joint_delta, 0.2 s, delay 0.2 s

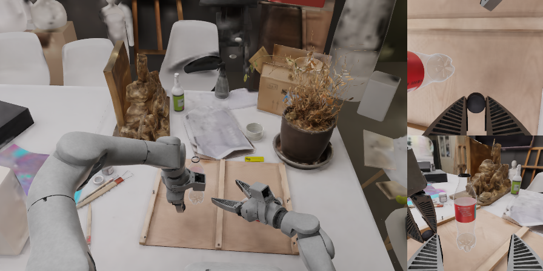R joints -71 -12 -8 -99 0 -20 39, 616 -20 151, 68 66 -32, 70 -71 1, 110. L joints -24 28 123 -85 -45 44 -31, 598 142 84, 21 -2 -98, -98 -4 -21, 29. Camera -173 28 1082, 76 3 -65, 4 -100 0

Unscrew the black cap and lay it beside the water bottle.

R409434591411547494563501 L583418454602525513493471
